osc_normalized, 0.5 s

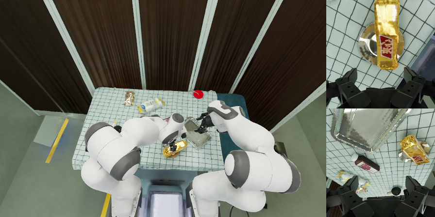R 395 -205 206, 17 61 -78, -96 27 0, 85. L 286 -18 120, -6 12 -99, -91 -41 1, 85. Camera -155 31 1224, 55 -1 -83, 1 -100 2

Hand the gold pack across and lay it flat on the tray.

[0.000, 0.000, 0.000, 0.000, 0.000, 0.000, -1.00, -0.022, -0.087, -0.001, 0.025, 0.009, 0.005, -1.00]
